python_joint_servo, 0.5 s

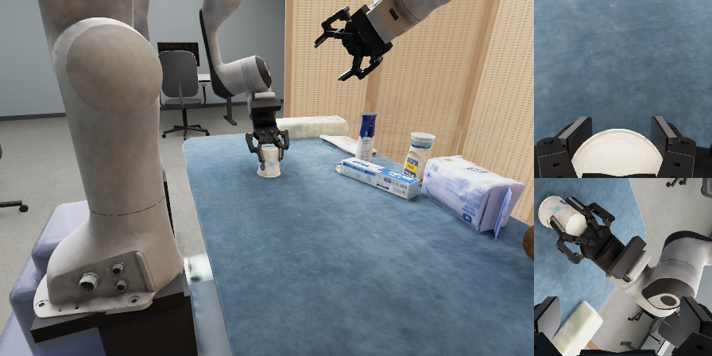R joints 13 1 -15 -121 51 90 72, 456 -72 344, -30 78 -55, -56 32 77, 85. L joints -22 16 18 -147 -73 125 115, 377 91 65, -10 -72 -68, -98 17 -4, 46. Camera 48 -731 375, 33 86 -39, 93 -36 0
right.servo_j([0.226, 0.020, -0.268, -2.109, 0.884, 1.575, 1.255])
right.gripper.move(0.085)
left.servo_j([-0.380, 0.273, 0.316, -2.557, -1.277, 2.180, 2.011])
left.gripper.move(0.046)

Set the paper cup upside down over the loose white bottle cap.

right.servo_j([0.226, 0.020, -0.268, -2.109, 0.886, 1.575, 1.255])
left.servo_j([-0.380, 0.259, 0.316, -2.567, -1.276, 2.176, 2.010])
